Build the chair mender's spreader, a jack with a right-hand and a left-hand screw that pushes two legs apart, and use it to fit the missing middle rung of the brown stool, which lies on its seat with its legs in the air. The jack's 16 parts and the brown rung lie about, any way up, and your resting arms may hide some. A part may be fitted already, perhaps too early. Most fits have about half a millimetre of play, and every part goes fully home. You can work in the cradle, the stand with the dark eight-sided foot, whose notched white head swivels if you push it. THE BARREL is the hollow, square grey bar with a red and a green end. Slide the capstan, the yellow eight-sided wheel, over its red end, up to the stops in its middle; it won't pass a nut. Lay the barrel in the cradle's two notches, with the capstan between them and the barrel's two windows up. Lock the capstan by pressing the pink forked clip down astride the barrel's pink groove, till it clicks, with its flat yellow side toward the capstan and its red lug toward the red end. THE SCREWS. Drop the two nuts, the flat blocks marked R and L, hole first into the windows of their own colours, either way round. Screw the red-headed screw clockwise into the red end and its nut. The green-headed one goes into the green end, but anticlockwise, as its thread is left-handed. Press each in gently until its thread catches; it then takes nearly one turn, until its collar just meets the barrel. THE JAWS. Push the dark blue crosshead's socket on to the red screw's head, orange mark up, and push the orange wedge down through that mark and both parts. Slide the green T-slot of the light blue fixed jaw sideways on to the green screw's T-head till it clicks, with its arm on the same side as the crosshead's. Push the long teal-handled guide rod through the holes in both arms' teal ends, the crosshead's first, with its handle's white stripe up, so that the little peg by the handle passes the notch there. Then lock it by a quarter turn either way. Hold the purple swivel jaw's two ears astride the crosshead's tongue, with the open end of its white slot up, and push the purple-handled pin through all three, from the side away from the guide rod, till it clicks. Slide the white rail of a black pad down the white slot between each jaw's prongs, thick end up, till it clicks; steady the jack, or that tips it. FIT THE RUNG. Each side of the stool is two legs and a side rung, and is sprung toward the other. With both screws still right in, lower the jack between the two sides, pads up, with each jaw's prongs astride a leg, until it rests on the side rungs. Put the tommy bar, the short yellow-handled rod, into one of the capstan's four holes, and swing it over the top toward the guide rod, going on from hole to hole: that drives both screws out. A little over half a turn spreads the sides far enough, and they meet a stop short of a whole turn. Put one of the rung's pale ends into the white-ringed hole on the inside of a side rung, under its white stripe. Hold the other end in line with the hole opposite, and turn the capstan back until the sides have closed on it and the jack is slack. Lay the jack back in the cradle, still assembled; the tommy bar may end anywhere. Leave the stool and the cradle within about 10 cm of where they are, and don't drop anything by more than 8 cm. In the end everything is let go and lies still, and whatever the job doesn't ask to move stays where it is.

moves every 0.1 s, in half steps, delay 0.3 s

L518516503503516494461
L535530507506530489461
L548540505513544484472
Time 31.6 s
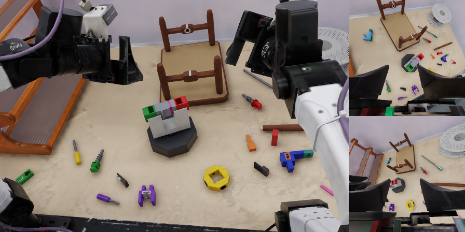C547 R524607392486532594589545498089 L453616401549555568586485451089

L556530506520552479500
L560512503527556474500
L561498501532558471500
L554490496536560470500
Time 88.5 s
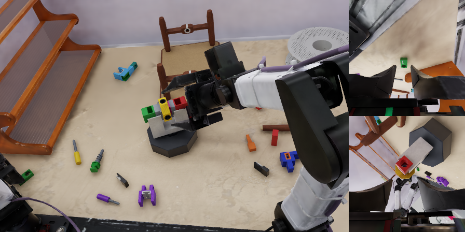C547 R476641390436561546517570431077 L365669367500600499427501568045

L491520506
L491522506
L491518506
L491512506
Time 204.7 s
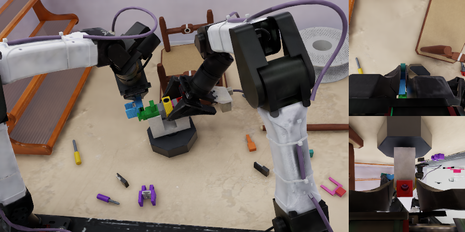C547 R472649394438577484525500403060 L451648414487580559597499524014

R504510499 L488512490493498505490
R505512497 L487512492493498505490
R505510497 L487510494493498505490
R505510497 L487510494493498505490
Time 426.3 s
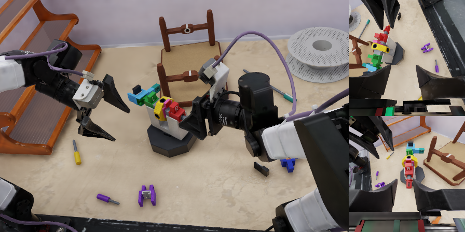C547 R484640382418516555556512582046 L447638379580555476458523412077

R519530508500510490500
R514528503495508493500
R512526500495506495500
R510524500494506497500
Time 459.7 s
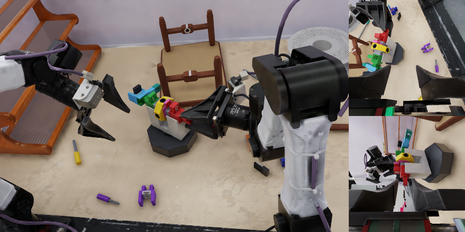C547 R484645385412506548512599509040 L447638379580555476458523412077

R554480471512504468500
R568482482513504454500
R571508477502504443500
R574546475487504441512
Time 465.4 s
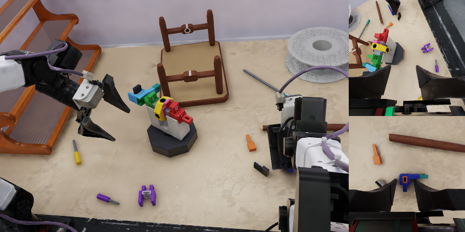C547 R544672367500577564600499501052 L447638379580555476458523412077

R500500500500502500474
R500500500500500500488
R500500500500500500488
R500500500500500500488
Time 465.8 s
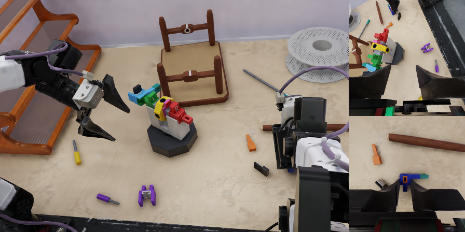C547 R544672367500577564600499501029 L447638379580555476458523412077

R500484500
R500468500
R500454500
R504440503
R504452503
R502472498
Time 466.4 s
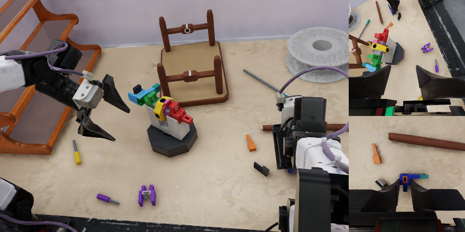C547 R544671366500577563600499500029 L447638379580555476458523412077

R499488494
R499492496
R502488500
R504486503
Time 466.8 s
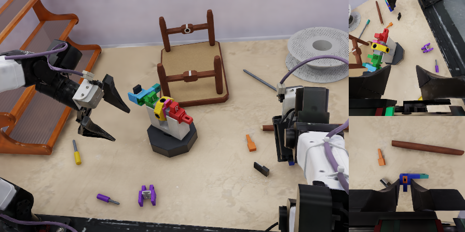C547 R544665367500577564600499500029 L447638379580555476458523412077

R502486502
R502490502
R502496500
hold
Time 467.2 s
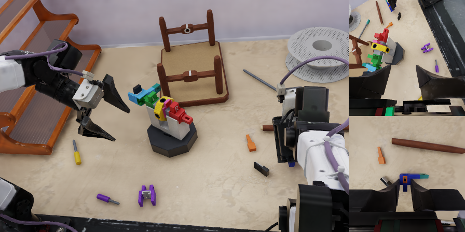C547 R544665367500578563600499500029 L447638379580555476458523412077

hold
hold
hold
hold
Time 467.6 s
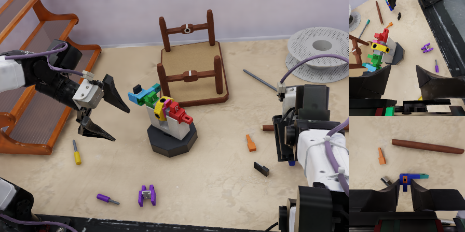C547 R544664367500578563600499500029 L447638379580555476458523412077

hold
R477486516503484496490 L510504490509510498500
R452474530503468496490 L520508479520522493500
R430462540503456494490 L527512473528530491500
R419464540499452494490 L530516467535534488500
R415472531497452495490 L528512469539534487500
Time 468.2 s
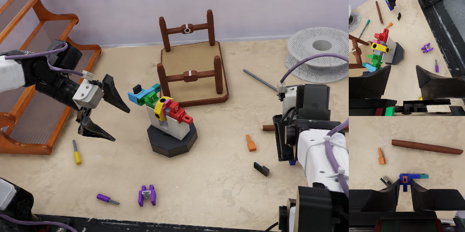C547 R543663368499577564600498503029 L447638379580555475457524413077

R414476525497452495490 L527508473541534485500
R439488513497466495490 L521502486535526488500
R435488508497466495490 L521504488535524488500
R430486507497464495490 L519508485535526488500
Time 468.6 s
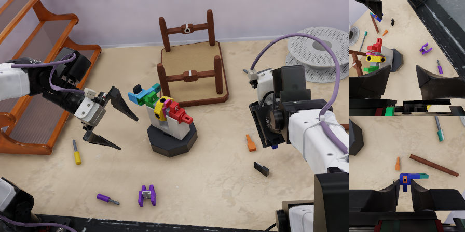C547 R532656375486575564596495527029 L452641373578555469445535424077

R436490506496468497490 L515510484530522489500
R432488506498466498490 L510504492522514492500
R427488501496466497490 L504502503515506495500
R431490500496468497490 L501500504513502498500
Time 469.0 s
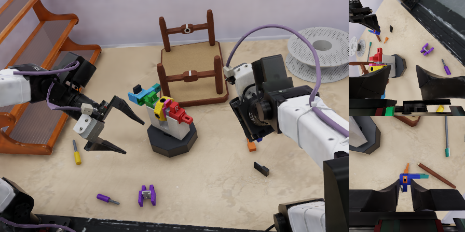C547 R522652378476575561590492544029 L455642369577554465438548438077

R425488498498466498490 L499500504511502498500
R430492493498468498490 L500502502508502499500
R426492491496468497490 L500502502506500499500
R447496492496476497490
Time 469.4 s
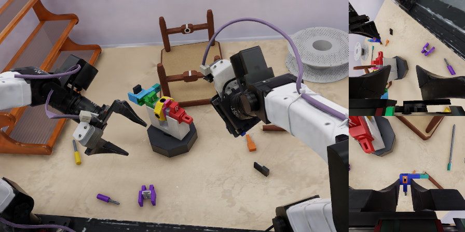C547 R512649380468575558582490557029 L456642369577554465437552443077

R457500492496480497490
R463502489496482497490
R459502488496482497490
R461502489496484499490
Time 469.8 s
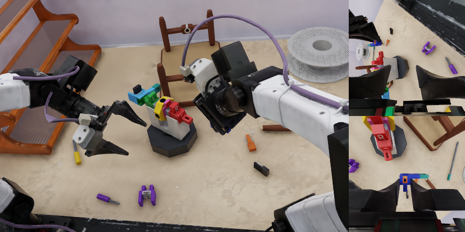C547 R503646380462575554573489567029 L456642369577555467437555445077

R467504490496486499490
R472504489496486499490
R471504491496486499490
R469504490496486499490
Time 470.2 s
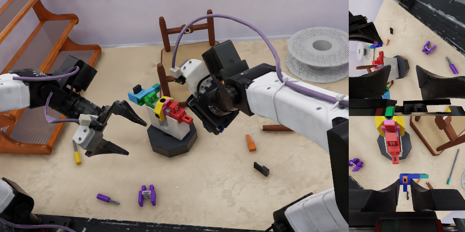C547 R499645379459575552568488572029 L456642369577555467437555445077

R469504490496488499490
R476506489496490499490
R482508489496492499490
R488508490496494499490
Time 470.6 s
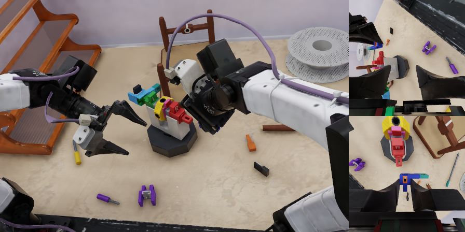C547 R496644379457575550565487575029 L456642369577555467437555445077

R487508492496494499490
R489508492496494499490
R489508492496496501490
R489508492
R493506495
R495504495
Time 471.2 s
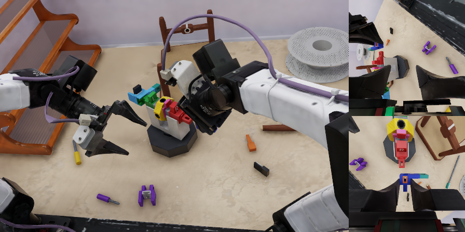C547 R494644379456576549563487576029 L456642369577555467437555445077

R498504498
hold
hold
R498500500491502506490
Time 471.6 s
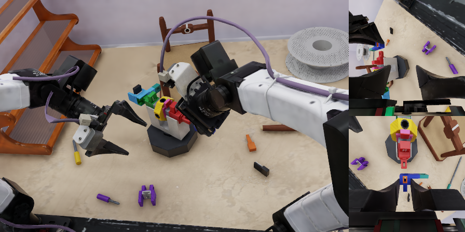C547 R493645378455576547562488578030 L456642369577555467437555445077

R496500501481506515490
R493498503474506520490
R493494505474508522490
R489494504481506517490
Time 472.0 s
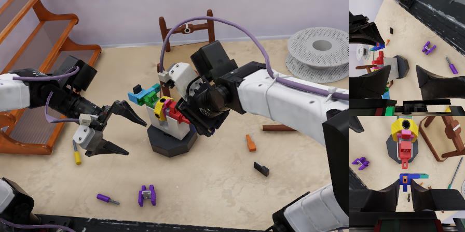C547 R493645378454576546561490578030 L456642369577555467437555445077

R486494501488502510490
R488496500493502507490
R494496501
R500496502
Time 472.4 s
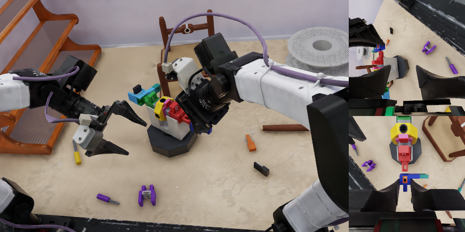C547 R491645379449577539564503577030 L456642369577555467437555445077

R500496502
R502496502
R502496502
hold
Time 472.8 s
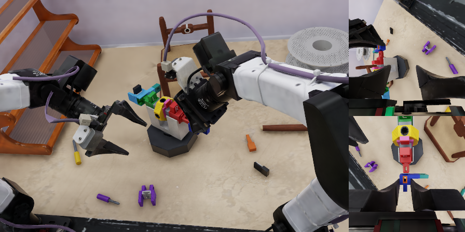C547 R490645379448577537564506577030 L456642369577555467437555445077

hold
hold
hold
hold
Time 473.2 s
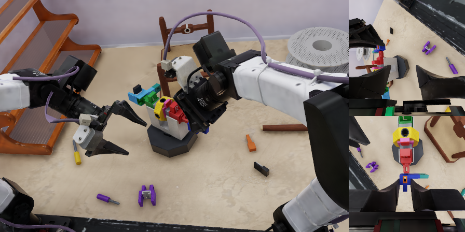C547 R490645379447576537564507577030 L456642369577555467437555445077

R503500505
R505500507497500504490
R504500509495500505490
R504502509495498505490
R499500504497496504490
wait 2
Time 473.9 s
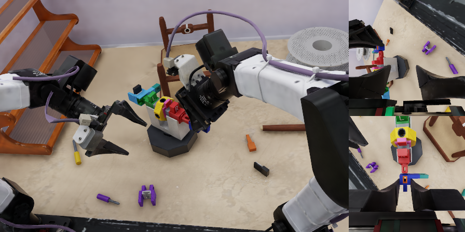C547 R491645380447576536565509576030 L456642369577555467437555445077

hold
hold
hold
R498500498
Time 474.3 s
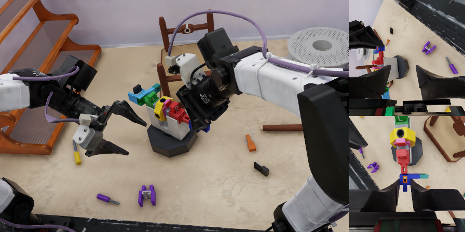C547 R490645380445576535565511576030 L456642369577555467437555445077

R496500497503498496490
R495500495503498494490
R495500495505498493490
R498500498505500493490
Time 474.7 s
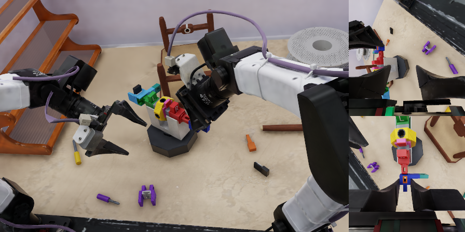C547 R490645380445576535564511576030 L456642369577555467437555445077

R500500500505500495490
R502500500505502495490
R502500500505502495490
hold
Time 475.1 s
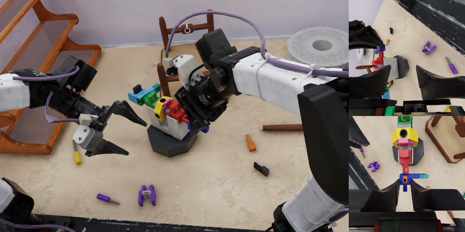C547 R490645380445576534563510577030 L456642369577555467437555445077

hold
hold
hold
hold
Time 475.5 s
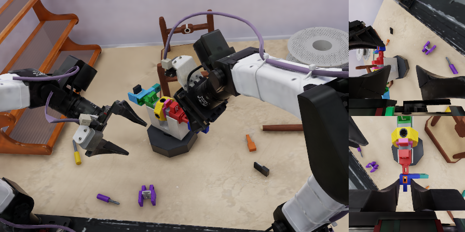C547 R490645380447577535563508577030 L456642369577555467437555445077

hold
hold
R498504498
hold
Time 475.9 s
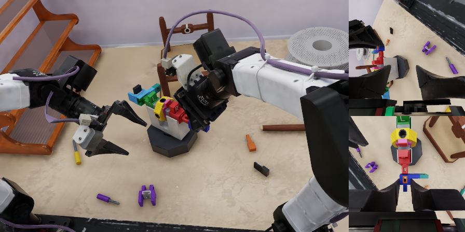C547 R490644380448577537564507577030 L456642369577555467437555445077

hold
hold
hold
hold
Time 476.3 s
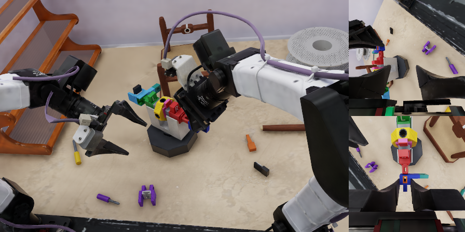C547 R490645380448577537564507577030 L456642369577555467437555445077

R502500502
R505500505498500502490
R505500505
R504500503
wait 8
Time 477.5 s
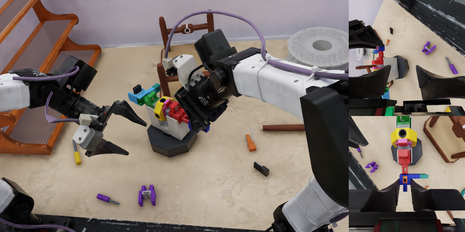C547 R490645380447577536564508577030 L456642369577555467437555445077

hold
hold
R501496504
R502498502
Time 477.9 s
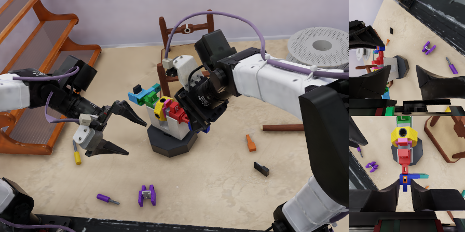C547 R490645380447577536563508577030 L456642369577555467437555445077

hold
hold
hold
R498502500
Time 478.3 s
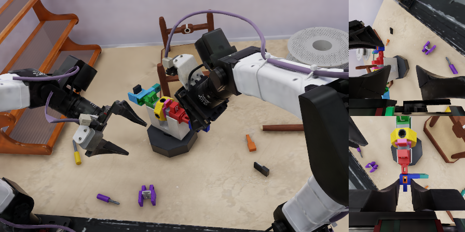C547 R490645380447577536563508577030 L456642369577555467437555445077

R498502502498500502490
R495502503
R493502505
R493498507497500504490
R493496507
R493496507
R493496507499502504490
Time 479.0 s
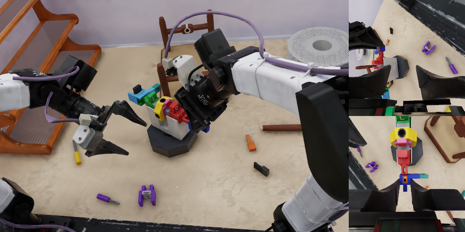C547 R490646380447577535563509577030 L456642369577555467437555445077

R493494507
R493494507
R493494507
R493494507
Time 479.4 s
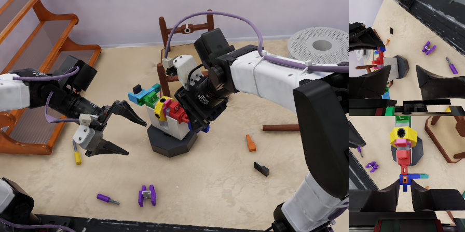C547 R490646380447578534563510577030 L456642369577555467437555445077

R493494507
R493494507
R493494507
R493494507
R497494504
R502496500
